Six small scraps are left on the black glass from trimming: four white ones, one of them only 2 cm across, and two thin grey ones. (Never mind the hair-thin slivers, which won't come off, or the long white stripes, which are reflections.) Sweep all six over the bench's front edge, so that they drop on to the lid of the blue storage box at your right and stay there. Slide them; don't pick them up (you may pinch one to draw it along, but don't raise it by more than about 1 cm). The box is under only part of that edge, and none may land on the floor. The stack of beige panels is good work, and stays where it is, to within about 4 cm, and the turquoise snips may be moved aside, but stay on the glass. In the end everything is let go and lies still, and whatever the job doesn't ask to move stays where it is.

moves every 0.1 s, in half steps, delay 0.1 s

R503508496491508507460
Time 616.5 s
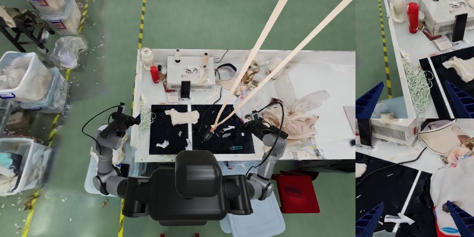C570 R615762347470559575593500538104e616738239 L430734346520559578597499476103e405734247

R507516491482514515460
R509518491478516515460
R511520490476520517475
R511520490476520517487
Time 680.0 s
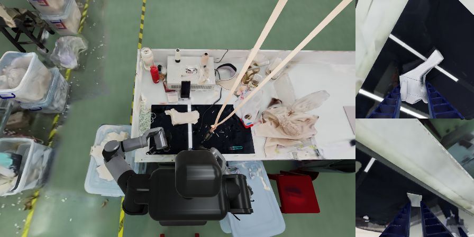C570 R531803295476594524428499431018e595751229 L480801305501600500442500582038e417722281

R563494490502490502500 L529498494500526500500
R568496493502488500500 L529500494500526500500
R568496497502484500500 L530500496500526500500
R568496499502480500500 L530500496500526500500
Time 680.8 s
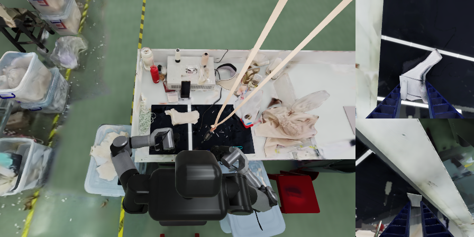C570 R558802291470594516450499413018e618732223 L493801303501600500478500597038e427723287

R571500501502480500500 L528500496500526500500e527510508
R572500496502482500500 L529500494500526500500e529510508
R572500494500482500500 L530500496500526500500
R570500495500482500500 L528500496500526502500
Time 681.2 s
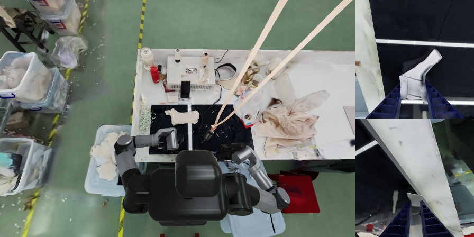C570 R572802290467594511465499406018e626722222 L499801302501600500498500600038e432724289

R572500494502484498500e513472494 L528500496500526502500
R569500491502486498500e509476491 L529500494500526500500
R569500485500486500500 L530502496500526500500
R565500475500486500500 L530502496498526500500
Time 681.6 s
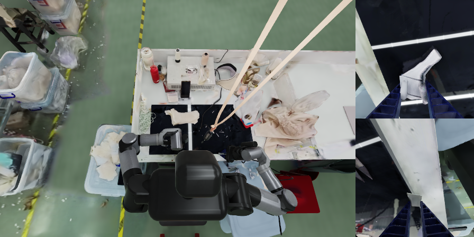C570 R586802287466594508477500403018e628716220 L505801301500600500517500598038e438723292

R560502468500488500500 L530500496500526500500
R546504453500492500500 L528500496500526500500
R537504445500494500500 L530500496500526500500
R530502439 L530500498500526500500
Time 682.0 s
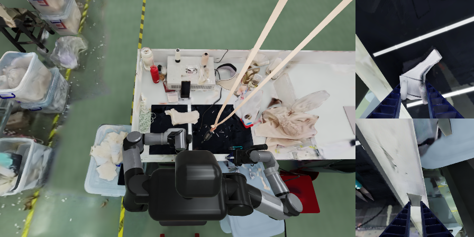C570 R597802278465594505486500401018e629710215 L511801300500600500536500593038e444723294

R528504440500498500500 L530502496500526500500
R526504438500496500500 L528502496500526502500
R526504440500496500500 L527500494500526502500
R527504444 L526500497500524500500
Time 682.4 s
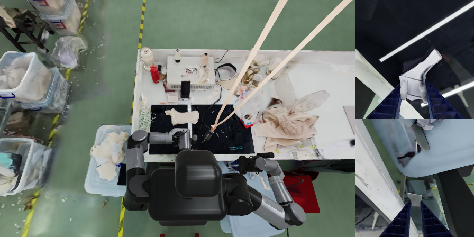C570 R603803265465594503489499401018e627706206 L517801299500600500554500584038e450722295

R522504451500498500500 L522502497500520500500
R515504464 L518500498500516500500
R512502472 L516500498500514500500
R511502476502498500500 L512500500500510500500
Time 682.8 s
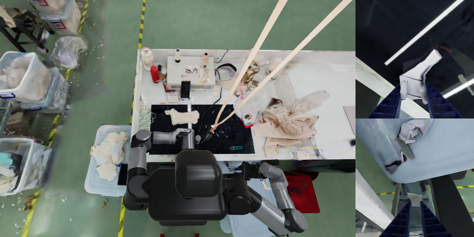C570 R607804256465594503491499400018e625704201 L521801298500600500565500576038e455721296

R509502479 L510502499500508500500
R506502485 L508502499500508500500
R505502489 L508500499500506500500
R503500492 L506500499500504500500
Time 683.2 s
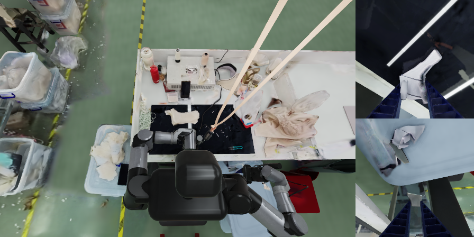C570 R609804252465594503492500400018e623703198 L523801298500600500569500573038e457721296

R503500492 L506500499500504500500
R503500492500498502500 L504500499500504500500
R501500494 L504500499
R500504500500500500522 L502504500500502500531
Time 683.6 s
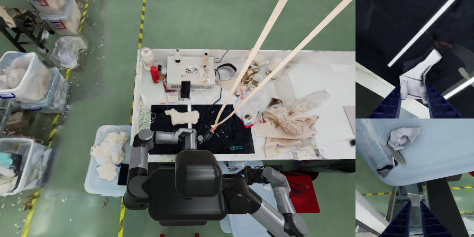C570 R609804250465594502493499400018e623703198 L524801298500600500571500571038e458721296

R498506502500502500522 L500508500500502500531
R498506502502500500514 L500506500500500502520
R499502504
R499502504
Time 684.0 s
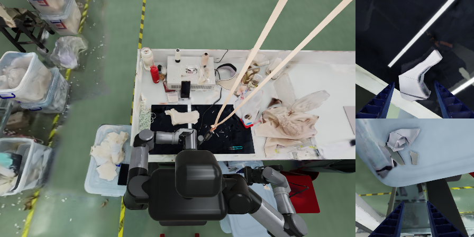C570 R609805250465594502493499400039e623703198 L524802298500600500571500570068e458721296

R499502504
R499500504
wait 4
R483486512500506498529 L490480499
R469472524500512498529 L482458500
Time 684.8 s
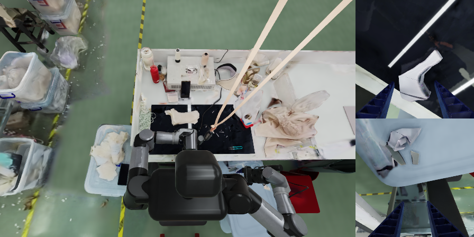C570 R608804252466594503490500400051e623702197 L523801297499600499571501571068e456720297

R463468527500510500517 L465450507
R465472527500510500500 L450454507
R471476524500508498500 L450462507
R469484522500510498500 L452464506
